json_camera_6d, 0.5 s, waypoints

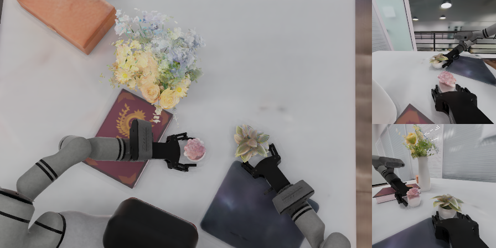R 186 74 1334, -50 -72 49, 85 -53 9, 64. L 10 76 1326, 85 6 52, 4 98 -18, 64. Camera 1344, 0 -18 -98
{"right": {"position": [0.186, 0.074, 1.334], "rotation": [-0.188, -0.457, -0.869, 0.845, -0.526, 0.094], "gripper": 0.064}, "left": {"position": [0.010, 0.076, 1.326], "rotation": [0.520, -0.173, -0.837, 0.036, 0.983, -0.181], "gripper": 0.064}}

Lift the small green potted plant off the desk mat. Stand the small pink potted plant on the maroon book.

{"right": {"position": [0.179, 0.066, 1.341], "rotation": [-0.188, -0.458, -0.869, 0.845, -0.527, 0.095], "gripper": 0.064}, "left": {"position": [0.022, 0.077, 1.332], "rotation": [0.519, -0.172, -0.838, 0.035, 0.983, -0.181], "gripper": 0.064}}
